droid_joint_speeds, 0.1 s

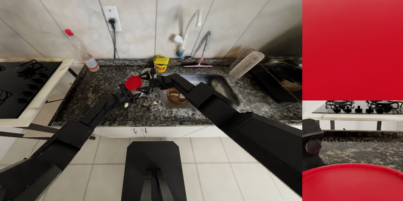R joints -43 8 49 -51 -18 60 -21, 577 98 120, -1 100 1, 100 1 1, 98. L joints 15 -28 -28 75 24 -33 10, 578 125 47, 63 -77 -10, -77 -64 -1, 87. Torso joints 20. Base. Camera 219 24 520, 50 0 -87, -1 -100 0

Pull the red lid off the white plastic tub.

[0.00, 0.04, -0.01, 0.02, 0.00, 0.00, 0.00, 0.06, 0.00, 0.00, 0.00, 0.00, 0.00, 0.00, 0.00, 0.53, 0.000, 0.000, 0.000, 0.00]
